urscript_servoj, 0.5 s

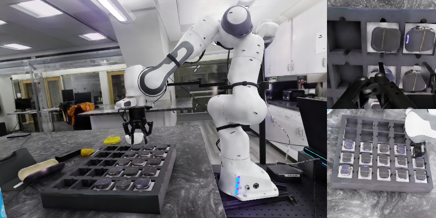R joints 30 -22 -38 -149 -17 131 -83, 412 -59 98, 2 0 -100, -100 6 -2, 56. Camera 197 733 349, 11 -99 -13, -99 -10 -8
servoj([0.5154, -0.3797, -0.6640, -2.6059, -0.2978, 2.2899, -1.4504])
rq_move(96)

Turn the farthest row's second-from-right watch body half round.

servoj([0.6046, -0.2295, -0.6560, -2.5182, -0.1787, 2.3183, -1.4242])
